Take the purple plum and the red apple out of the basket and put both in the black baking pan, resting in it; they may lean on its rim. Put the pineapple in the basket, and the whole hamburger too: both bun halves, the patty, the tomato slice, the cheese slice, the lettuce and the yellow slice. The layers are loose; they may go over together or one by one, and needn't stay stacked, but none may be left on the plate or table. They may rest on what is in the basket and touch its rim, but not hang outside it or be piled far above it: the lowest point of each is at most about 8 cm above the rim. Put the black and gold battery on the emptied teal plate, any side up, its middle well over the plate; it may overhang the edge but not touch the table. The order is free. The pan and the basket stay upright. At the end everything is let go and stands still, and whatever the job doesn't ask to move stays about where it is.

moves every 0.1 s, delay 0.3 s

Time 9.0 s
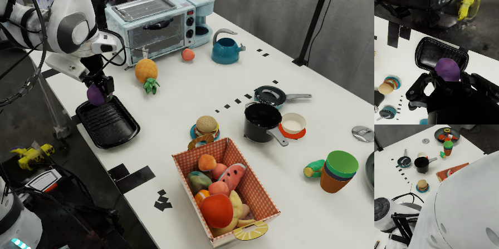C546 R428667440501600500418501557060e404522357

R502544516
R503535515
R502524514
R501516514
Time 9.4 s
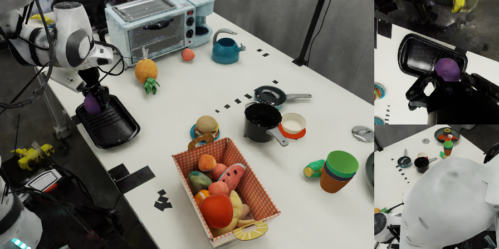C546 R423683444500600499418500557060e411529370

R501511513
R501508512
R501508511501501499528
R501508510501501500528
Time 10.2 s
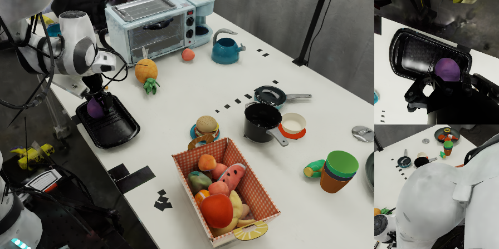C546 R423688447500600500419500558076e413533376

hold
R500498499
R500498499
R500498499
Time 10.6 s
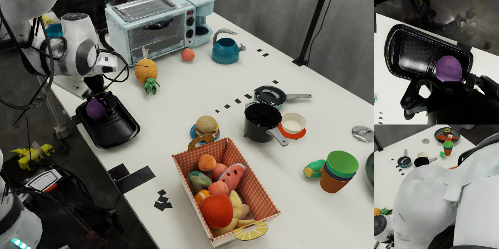C546 R423689448500600500419500558088e414534377

R500498499
R500498499
R500498499
R500498499
R500498499
R500498499
R500498499
R500498499
R500498499
R500499498
R499499498
R499500497
R499500497
R499500498
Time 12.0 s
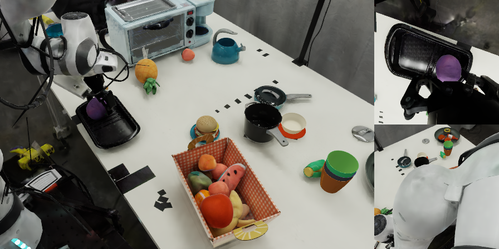C546 R423689448500600500419500558088e414534377

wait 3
R500494499
R500488500
R500472499
R500458498
R504452493
R507451488499502500500
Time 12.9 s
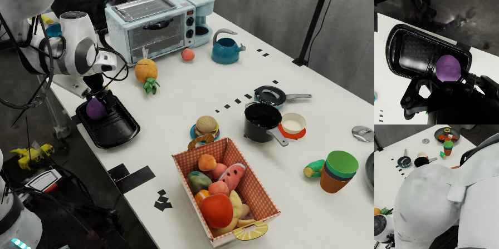C546 R423687448500600501418500558088e413533375

R521460470497505499500
R533470455495508499500
R546480441494511498500
R554486433494512498500
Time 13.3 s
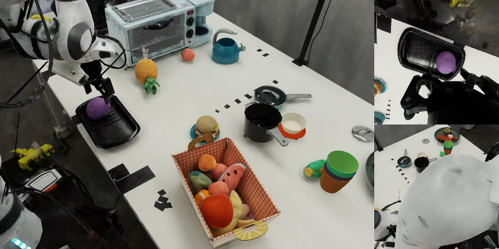C546 R426673447502600501419501558088e409527366

R558489429494512497500
R559490428494511497500
R559489428494511496500
R559489429494511496500
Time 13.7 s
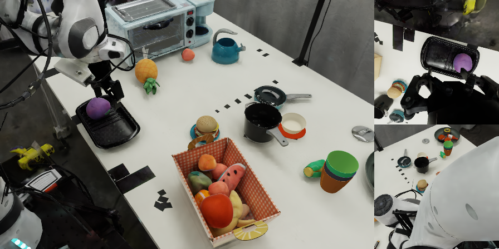C546 R441669430504600495426507566088e406522355

R560489430494511496500
R560489431494511496500
R560489431494510496500
R560490431494510496500
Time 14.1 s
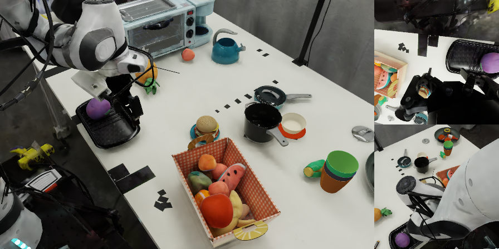C546 R460666409507599488434514574088e406520348

R561490431494510496500
R561491432494511496500
R562490432494511496500
R565490433494511497500
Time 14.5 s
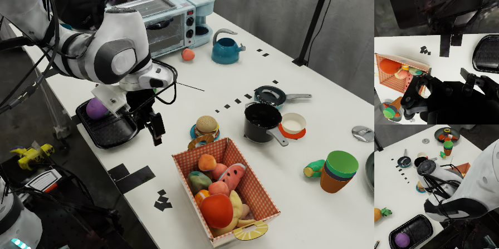C546 R478664388511598482443521580088e407520342

R566491434493511497500
R568493435493511497500
R563497442493509498500
R557500449493508498500
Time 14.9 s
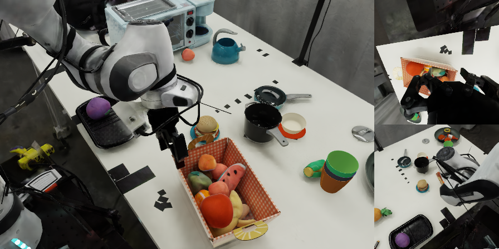C546 R494660367513596477454526585088e410520339

R545503463494506499500
R535504474495504500500
R524505485496502501500
R517504492497501501500
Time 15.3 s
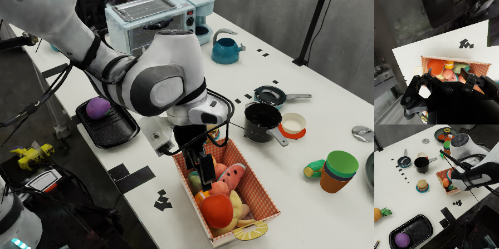C546 R509658351514595472463531587088e414521339

R513504495497501501500
R511503495
R510503495
R510503495
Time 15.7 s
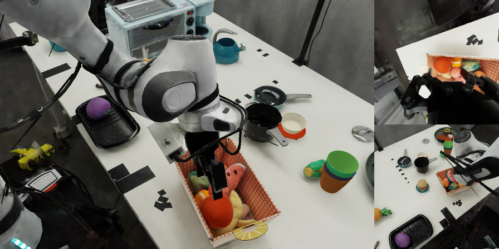C546 R513658348514595470464533587088e418522339

R509503496
R507503497
R504502499
hold
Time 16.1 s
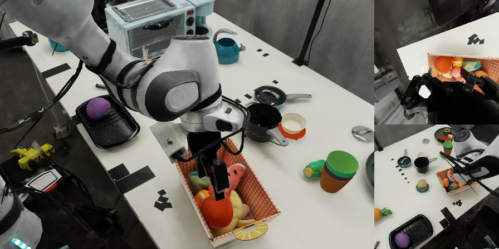C546 R514658347513594469464534587088e419522340

hold
R499499501
R498499501
R498499501
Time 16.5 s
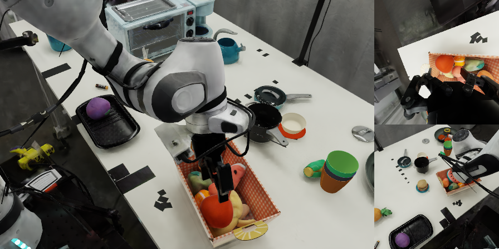C546 R516659347513594468464534587088e421523341

R498499501
R498499501
R498499501
R498499501
R498499501
R499500500503500501500
R499502499505500501500
R501506496512500504500
R502510495519500507500
R505515492526500509500
R508518490529500509500
R511529490522500505500
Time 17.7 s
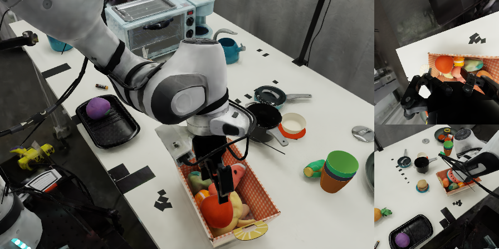C546 R515660347508596475463527589088e421523340

R513538492512499502500
R513544498505499499500
R511546503
R511540504
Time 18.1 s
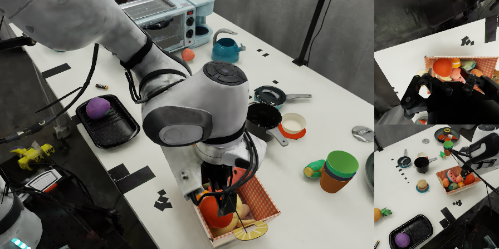C546 R515665343499600498462502593088e425524339

R511532501
R511521499
R510513499
R510507500502501498500
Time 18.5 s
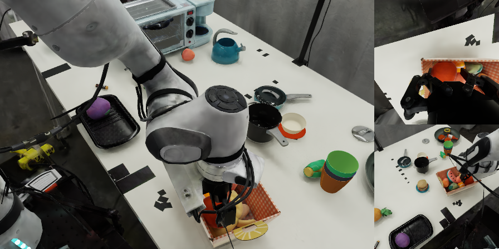C546 R515675344499600498461501592088e432528341

R510505500502501498500
R510505500502501498460
R508505499502501499460
R505505498501501499460
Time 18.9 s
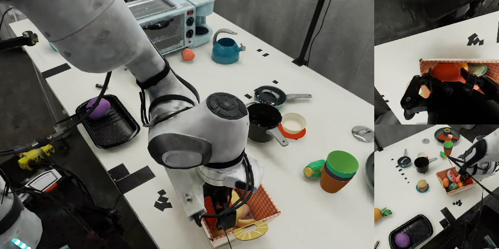C546 R515677344499600498461501592088e435529342

R502504500501500500460
R501503500500500500460
R501503501500500500460
R501503501500500500460
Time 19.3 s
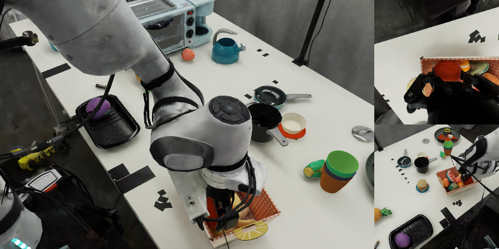C546 R517678344500600500462500593070e436530341

R501503501
R500503501
R500503501
R500503500
R500503500
R500503500
R500503500
R500503500
R500503500
R500503500
R500503500
R500503500
R500503500
R500503500
R500503500
R500503500
R500503500
R500497500
R500491501
R502472501
R503454502
R499437505
R493425508
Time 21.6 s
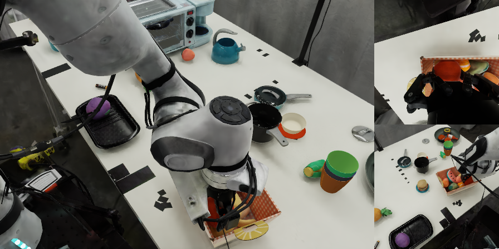C546 R518678344500600500462500593070e435529341

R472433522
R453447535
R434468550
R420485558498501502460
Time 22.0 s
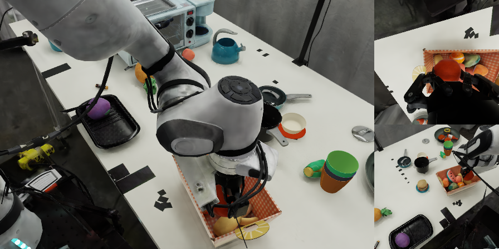C546 R521663347501600502461499592070e428526340

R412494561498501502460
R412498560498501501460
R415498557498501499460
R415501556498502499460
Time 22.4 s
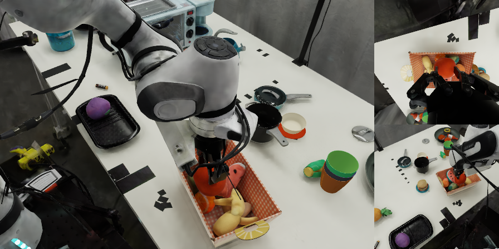C546 R506658365499600502461498592047e416521339

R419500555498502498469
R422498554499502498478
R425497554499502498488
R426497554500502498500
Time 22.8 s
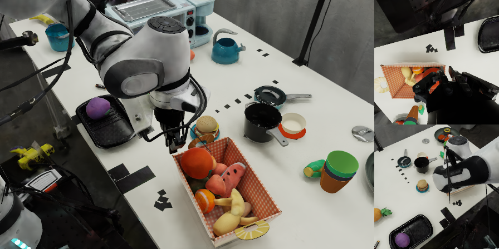C546 R483660386498600501461499592013e407519340

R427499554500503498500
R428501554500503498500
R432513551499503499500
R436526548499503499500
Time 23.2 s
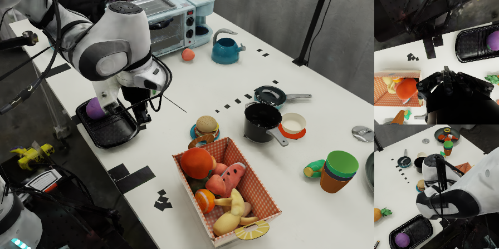C546 R462661406499600500460499592000e401519343

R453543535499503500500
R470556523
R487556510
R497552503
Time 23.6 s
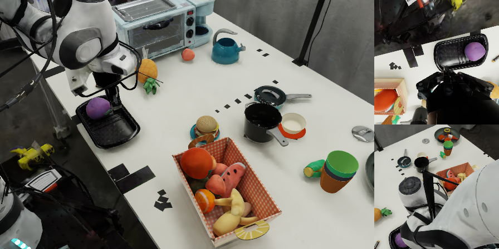C546 R441666423500600502460499592000e403520349

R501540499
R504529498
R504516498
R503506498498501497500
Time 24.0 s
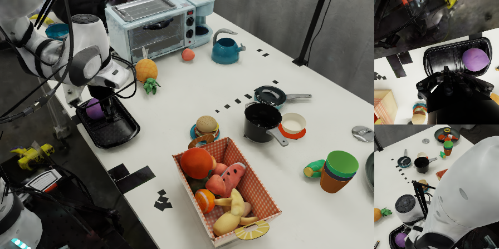C546 R437682426498600502461498592000e413525360

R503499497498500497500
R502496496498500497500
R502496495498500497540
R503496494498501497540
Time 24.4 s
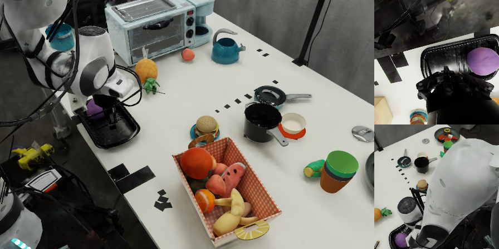C546 R438687426497600501462498592000e419529364

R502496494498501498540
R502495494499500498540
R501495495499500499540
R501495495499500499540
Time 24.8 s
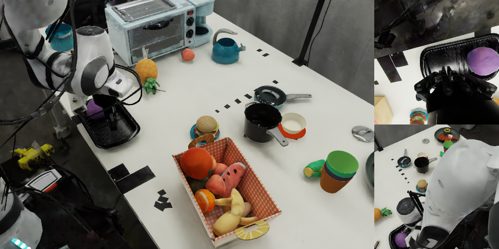C546 R438687426499600501462499593017e419529365

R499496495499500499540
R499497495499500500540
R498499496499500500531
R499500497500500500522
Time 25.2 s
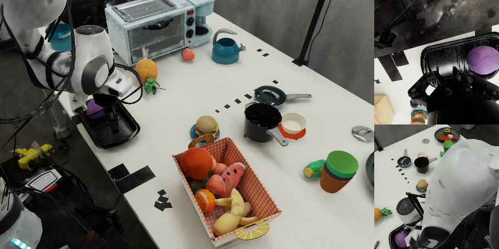C546 R439687426500600501462499593057e418528364

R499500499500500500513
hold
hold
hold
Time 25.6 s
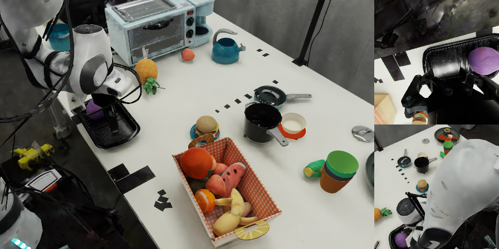C546 R438686425500600500462500593088e417528364

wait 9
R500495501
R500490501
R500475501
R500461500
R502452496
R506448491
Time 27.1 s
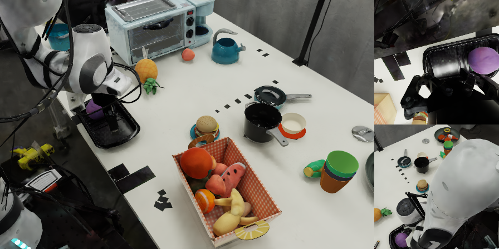C546 R438685426501600500463500593088e415526362

R521453477499494500500
R533459464499490500500
R549467452499487501500
R558473444500485501500
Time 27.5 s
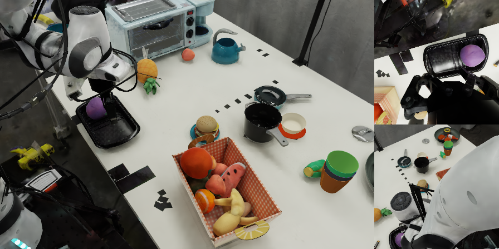C546 R440671427501600500462500593088e407522354

R563476441500484502500
R563478441500484502500
R562478443500484502500
R562478445500484502500
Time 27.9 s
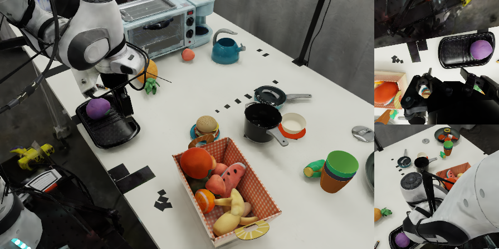C546 R454663415501600500452501588088e402519346

R563477448500483502500
R565477448500483501500
R566478449500483501500
R567480448499482501500
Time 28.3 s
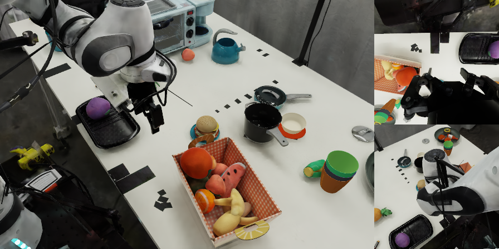C546 R476656397501600500439500579088e401519339

R560488454499483502500
R554497460498485502500
R539509474498489502500
R527517484498492502500
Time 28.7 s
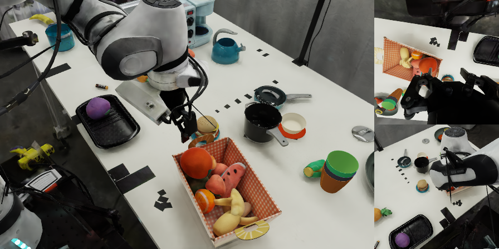C546 R494648382502600502427500569088e404519337

R516517492498495502500
R512513496499496502500
R511508497499497501500
R511506497
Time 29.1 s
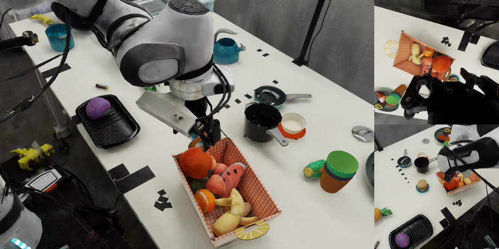C546 R502649375501600501423500563088e408519338

R510505497
R509505497
R508505497
R506504498
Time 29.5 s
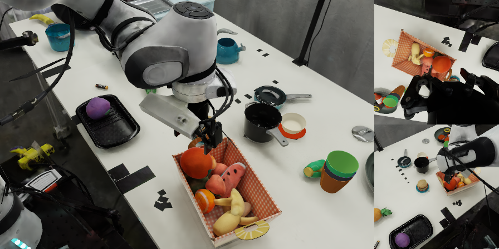C546 R503650375500600500422500563088e411520339

R503502499
hold
hold
R499499502
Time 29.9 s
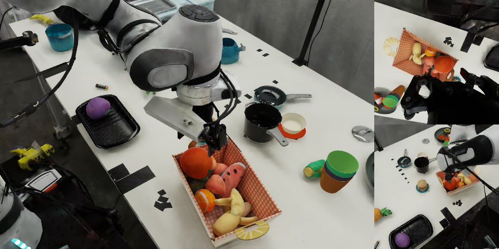C546 R505652374500600500421500561088e412520340

R498499501
R499499501
hold
hold
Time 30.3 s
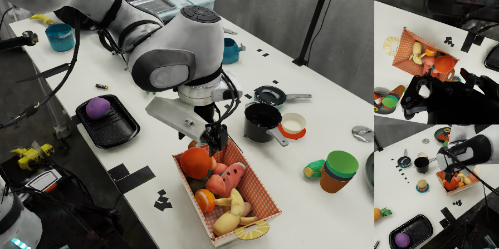C546 R505652375500600499421500561088e413520340

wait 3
R499502501502499501500
R500505501503497503500
R501514502506492508500
R503524503509488513500
R504532503509487515500
R507537504508488515500
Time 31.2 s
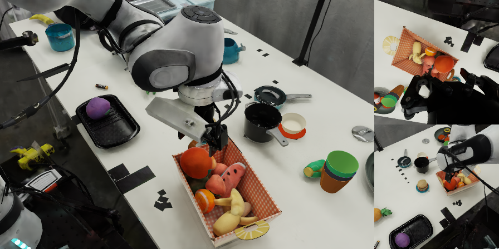C546 R505652375498600502419498559088e415521341

R505539505505491511500
R502538506503495507500
R499535506502497505500
R499531506502499502500
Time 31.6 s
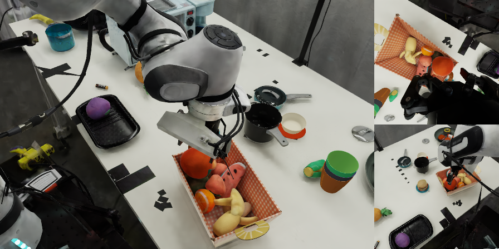C546 R505661375486599508414483548088e422524343

R500526507
R501522506
R500516505
R500511504
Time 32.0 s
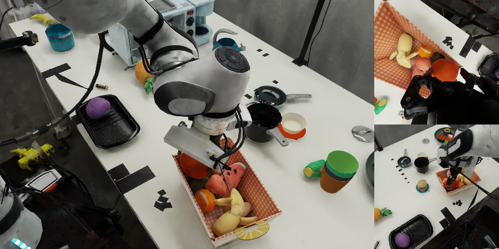C546 R504669376482598509414480547088e429527346

R500507503
R501505503
R501504503501500500460
R501504502501500500460
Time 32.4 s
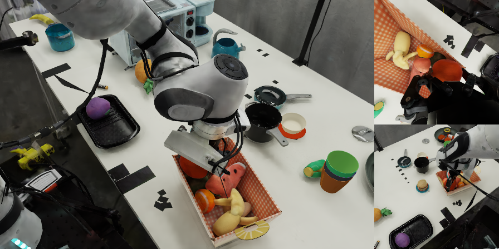C546 R504672376482598509414480547088e431528347

R501504502500500500460
R500504501500500500460
R500503501500499500460
R500502501500499500460
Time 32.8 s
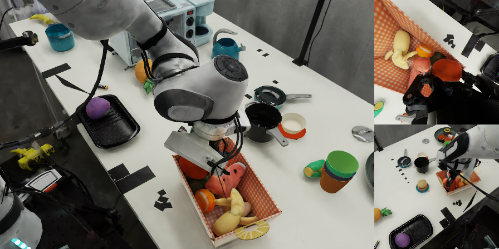C546 R504673377482598510414479546077e431528347

hold
hold
hold
hold
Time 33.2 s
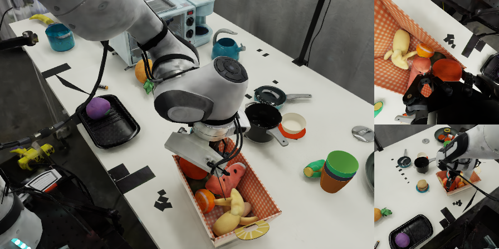C546 R504673377482598510414479546077e432528348

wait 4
R501494500
R502488500
R504470501
R505453502
R501429506
R496410508
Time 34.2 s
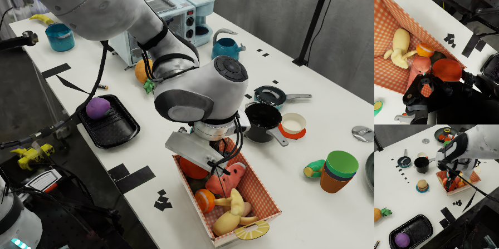C546 R505673378482598510413480546077e431528347

R477413517
R459425524497502501490
R438456532497502501490
R424482536496501500490
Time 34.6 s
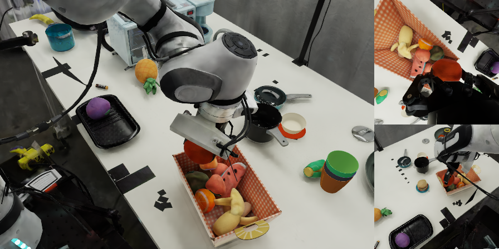C546 R507659382482598512413478544077e426525346

R415506536496501500490
R415518535497501499490
R418523534498502498490
R421524534499503498490
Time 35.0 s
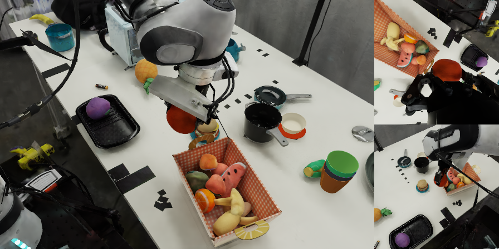C546 R493647395480597512413477544077e414521343

R424524534499503498490
R426524535499503498490
R430530534499503497490
R434537533499503497490
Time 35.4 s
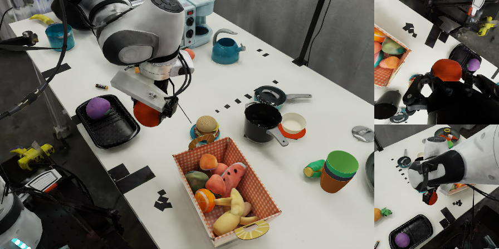C546 R466658411479597510413477544077e408520345

R449547524499503498490
R462553517499503499490
R479550508
R489544504
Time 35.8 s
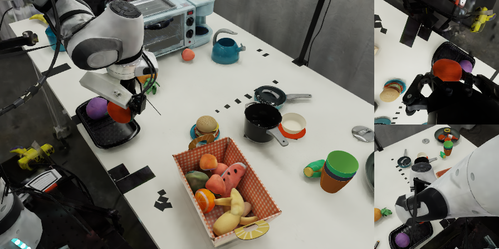C546 R444668423481598510413478544077e408522352

R495533503
R498523505
R499511506
R500502506
